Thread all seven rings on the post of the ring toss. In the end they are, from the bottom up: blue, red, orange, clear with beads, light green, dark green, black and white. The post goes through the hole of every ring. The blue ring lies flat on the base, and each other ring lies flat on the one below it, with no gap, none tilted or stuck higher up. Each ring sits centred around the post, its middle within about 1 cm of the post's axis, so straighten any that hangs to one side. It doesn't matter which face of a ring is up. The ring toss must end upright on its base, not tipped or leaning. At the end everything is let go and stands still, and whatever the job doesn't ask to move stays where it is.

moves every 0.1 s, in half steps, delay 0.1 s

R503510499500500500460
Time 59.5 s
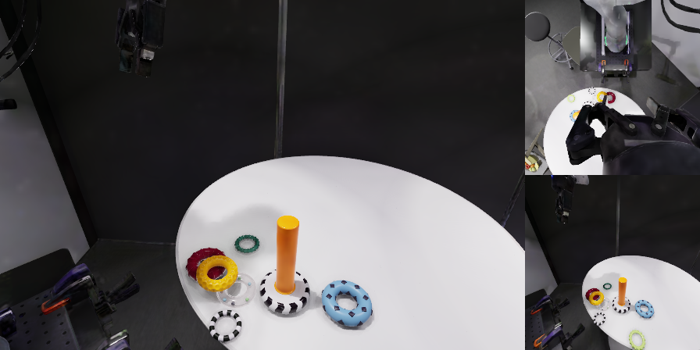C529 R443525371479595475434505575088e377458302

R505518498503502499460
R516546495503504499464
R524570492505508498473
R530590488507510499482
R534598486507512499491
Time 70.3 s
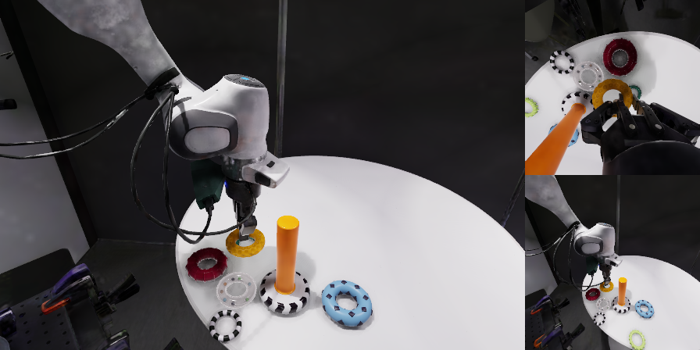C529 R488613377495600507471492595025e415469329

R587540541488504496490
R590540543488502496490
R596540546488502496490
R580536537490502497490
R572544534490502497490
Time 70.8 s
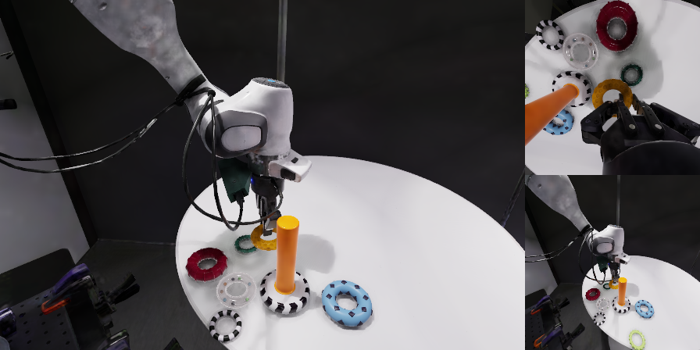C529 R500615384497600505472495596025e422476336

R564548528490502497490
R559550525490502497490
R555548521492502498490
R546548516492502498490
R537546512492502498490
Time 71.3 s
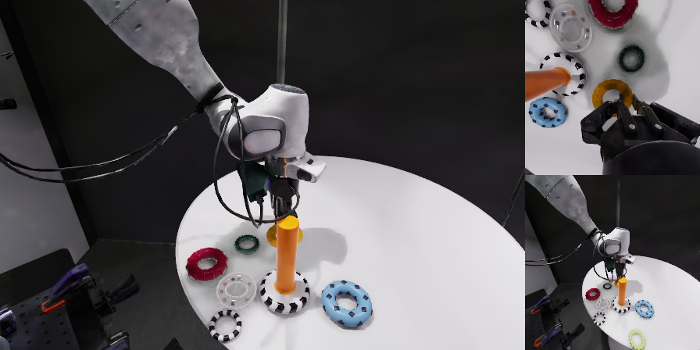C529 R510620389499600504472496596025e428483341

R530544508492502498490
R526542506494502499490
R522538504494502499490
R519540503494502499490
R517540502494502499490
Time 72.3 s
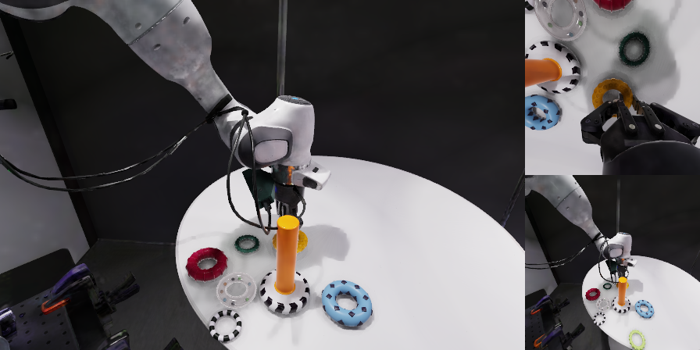C529 R514625391499600502472498596025e432489344

R512522499496502498524
R510518498496500498516
R507512499496500498507
R504504500
hold
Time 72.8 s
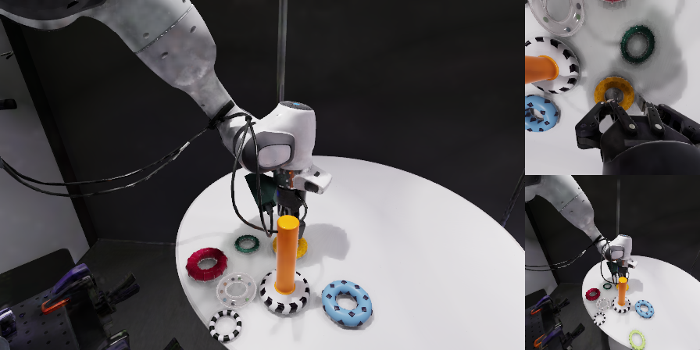C529 R515629391499600500473500596049e433491345

R499494502
R497494501
R496496500
R496496500
R495496497
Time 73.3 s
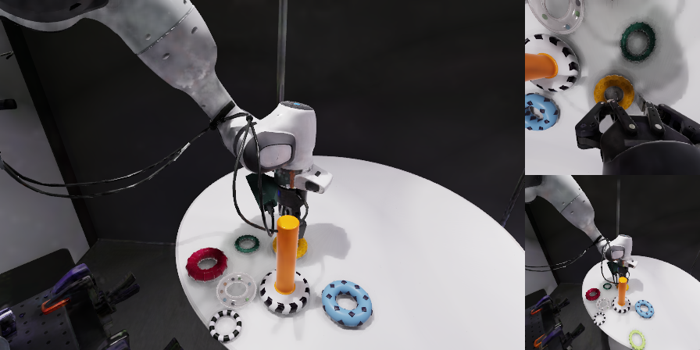C529 R516629391500600500473500596049e433492346

R495496497
R495496497
R495496497
R495490497
R495484497
R499472493498500499500
R501460489494502499500
R506450479485504499487
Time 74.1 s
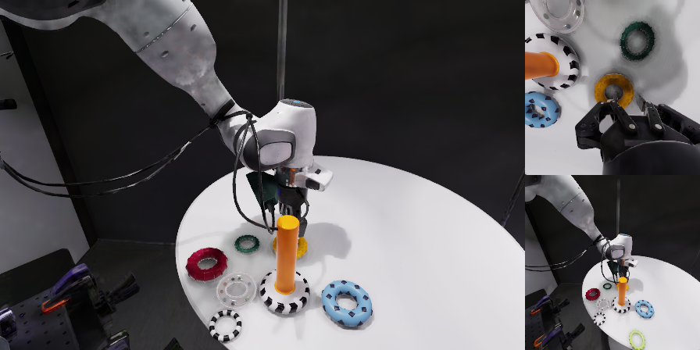C529 R517627391501600500473501596049e432491346

R512442470479504498487
R526446457466506496491
R538456450461508494500
R548472439453510492500
R557486435451510491500
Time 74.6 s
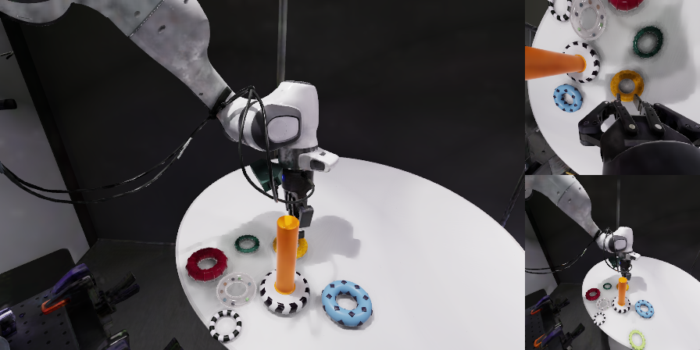C529 R520617383504598482477518596036e429489348

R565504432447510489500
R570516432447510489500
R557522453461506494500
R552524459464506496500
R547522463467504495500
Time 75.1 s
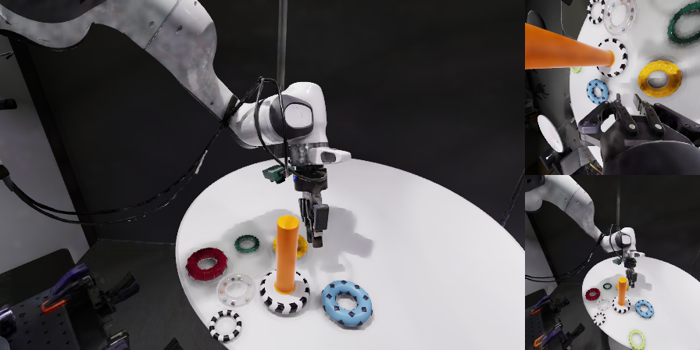C529 R529615370508589455484545588036e430496354

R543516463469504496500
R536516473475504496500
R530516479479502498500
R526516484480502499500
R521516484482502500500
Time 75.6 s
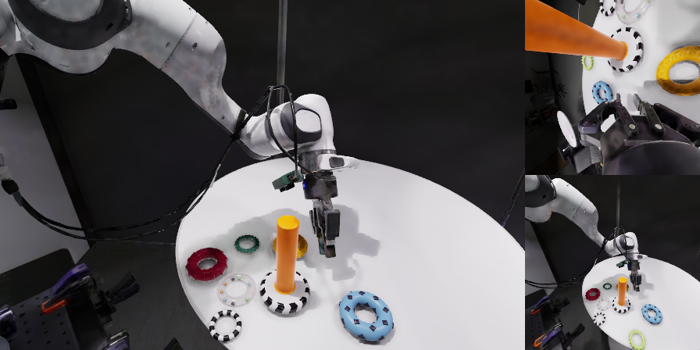C529 R535616363509581442488559580036e433504357

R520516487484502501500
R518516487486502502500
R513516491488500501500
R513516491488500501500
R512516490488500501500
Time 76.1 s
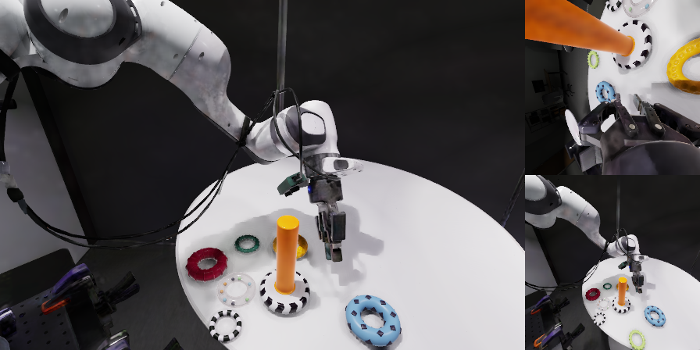C529 R538616360509576436490565576036e434509359

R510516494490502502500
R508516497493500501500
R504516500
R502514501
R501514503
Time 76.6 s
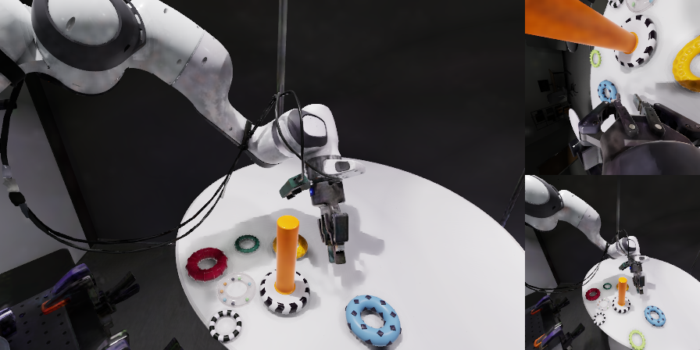C529 R539616359510574433491567573036e435512359

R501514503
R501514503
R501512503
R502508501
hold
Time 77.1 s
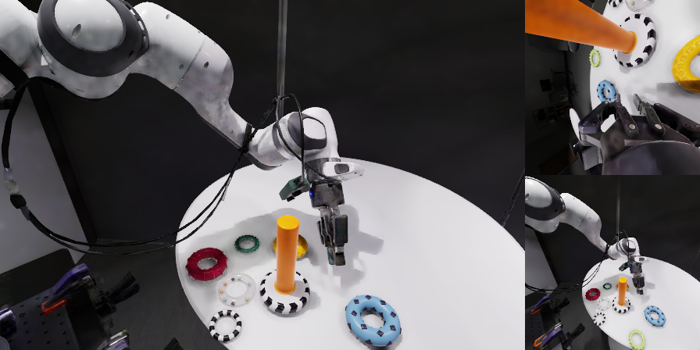C529 R539618359510573432491569572036e435514360

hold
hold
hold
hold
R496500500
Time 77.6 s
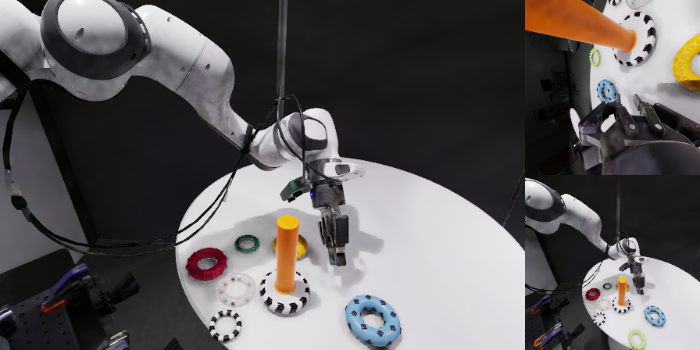C529 R540618359510573432491569572036e436515360

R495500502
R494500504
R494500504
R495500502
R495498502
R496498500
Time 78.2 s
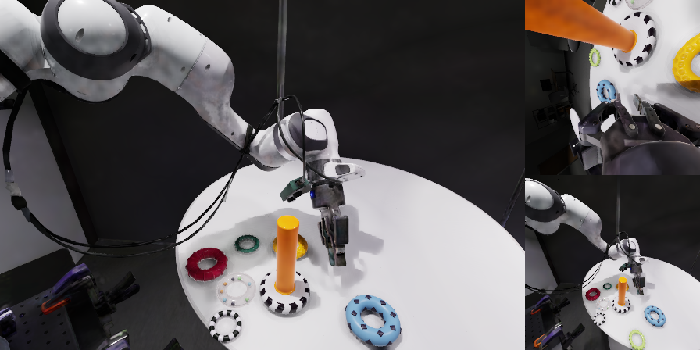C529 R540618359510573432490569572036e436515360

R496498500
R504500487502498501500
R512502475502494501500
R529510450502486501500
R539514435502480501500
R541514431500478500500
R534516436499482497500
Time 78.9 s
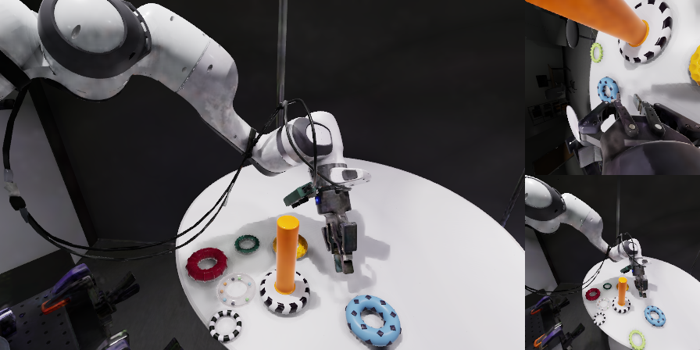C529 R543620354512574434485567572036e437514358

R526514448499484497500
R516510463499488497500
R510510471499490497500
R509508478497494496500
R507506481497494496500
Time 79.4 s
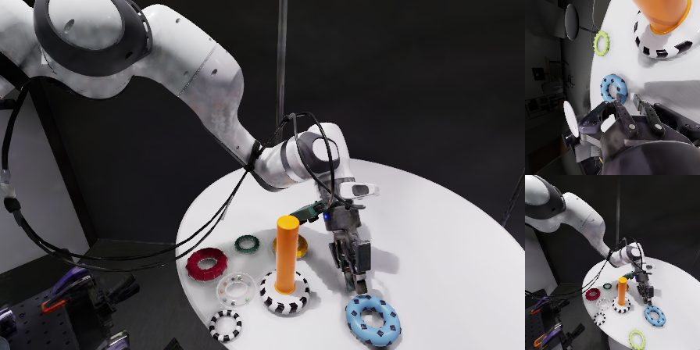C529 R547623346516574435481567572036e439513356

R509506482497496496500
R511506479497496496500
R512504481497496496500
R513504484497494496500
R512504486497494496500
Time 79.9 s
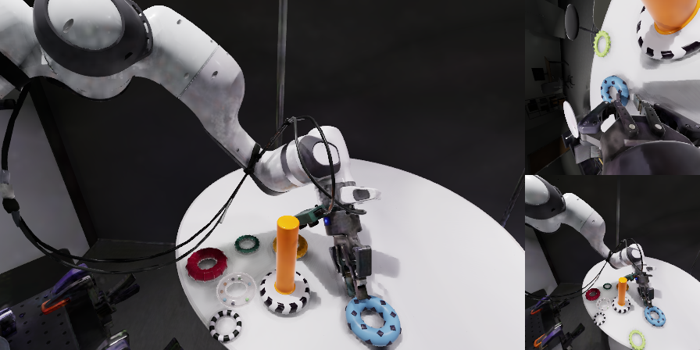C529 R547625344515574435481567572036e439513355

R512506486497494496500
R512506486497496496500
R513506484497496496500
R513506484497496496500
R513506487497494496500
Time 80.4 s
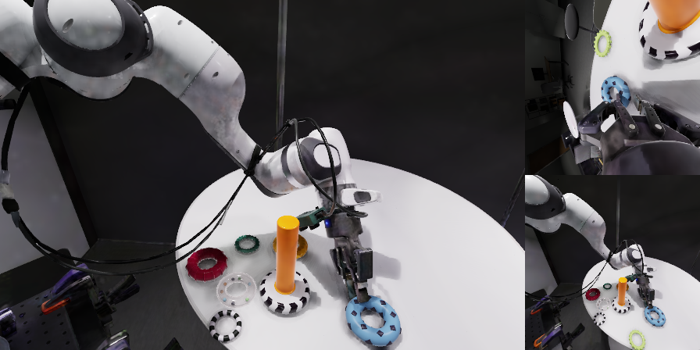C529 R547625343515574435480567572036e440513355

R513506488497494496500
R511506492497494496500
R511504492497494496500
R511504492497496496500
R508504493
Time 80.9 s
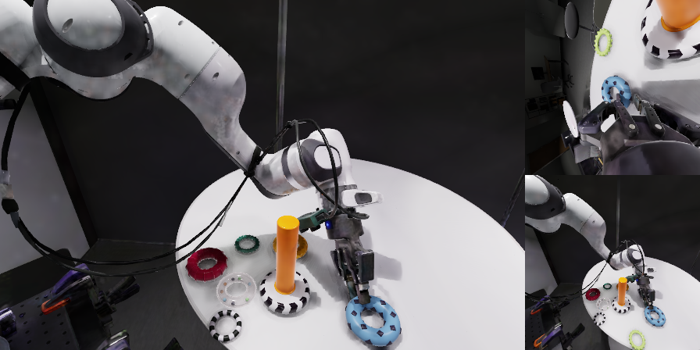C529 R548625342516574435480567572036e440513355

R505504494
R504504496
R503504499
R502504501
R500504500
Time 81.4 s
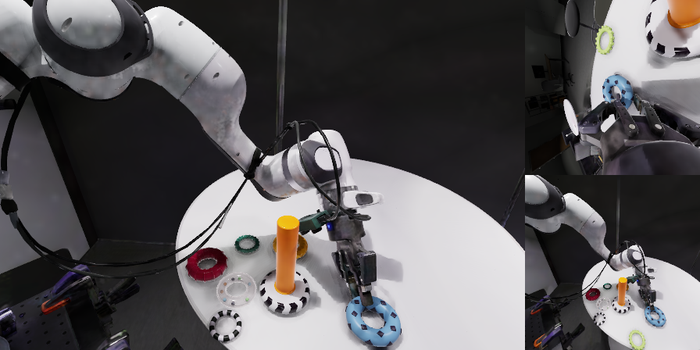C529 R549625341517574435479567571036e440513355

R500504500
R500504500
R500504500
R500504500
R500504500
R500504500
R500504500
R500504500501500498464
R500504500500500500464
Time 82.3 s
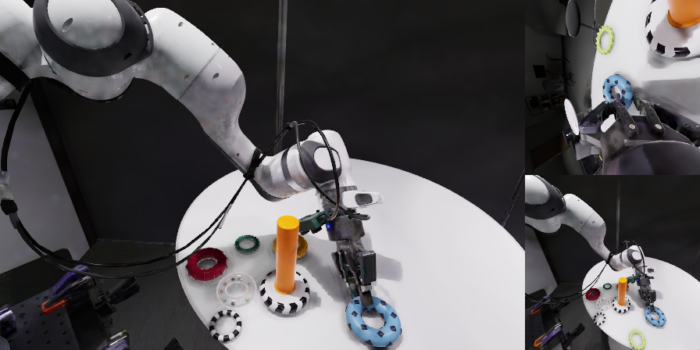C529 R549625341518573434480568571034e440513355

R500504500500500500468
R500500500500500500471
R499492502500500500471
R499486502500500500471
R496462507
R493438510
R484396519
R475360528
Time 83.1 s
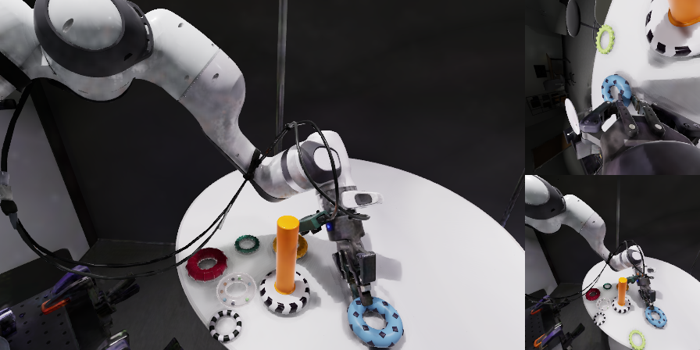C529 R549625341518573434480568570029e439513355

R460326536
R458356526
R449352526503498508490
R442352522503496508490
R437338524500494509490
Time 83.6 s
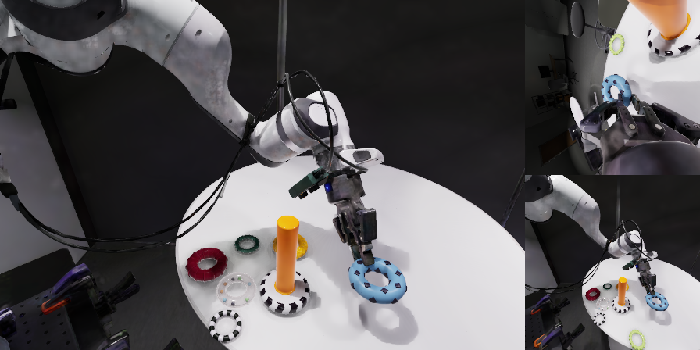C529 R548605347521572434483569570029e434503355

R445370517500494509490
R428370518502490510490
R418370517502486510490
R402384514500482509490
R388396514502478510490
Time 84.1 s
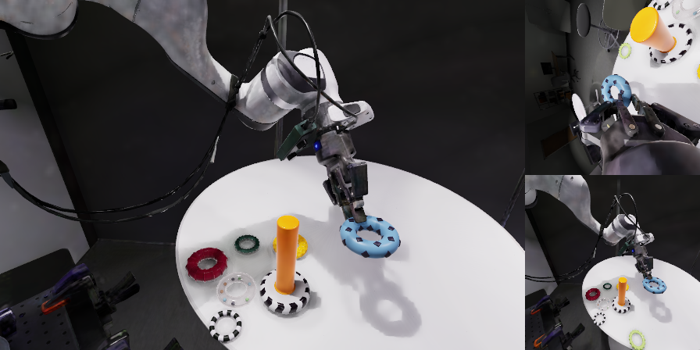C529 R541583353524572435480569569029e424489352

R386416510502478510490
R377442504502478510490
R377460501503478508490
R382474499504480506490
R408480497506484505490
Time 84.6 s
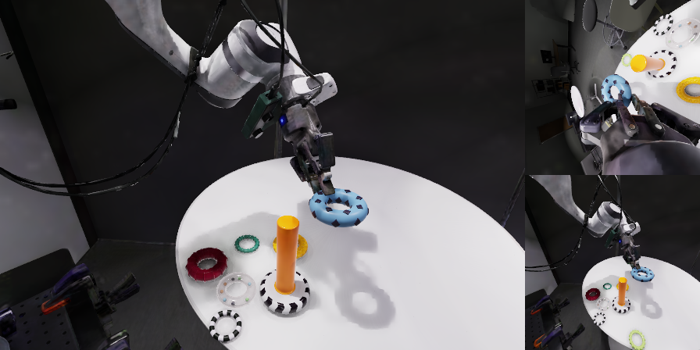C529 R526573357530571436470570564029e412475345

R420488498507486504490
R434490498508488502490
R440492499506490501490
R445492502506490501490
R452488503506492501490
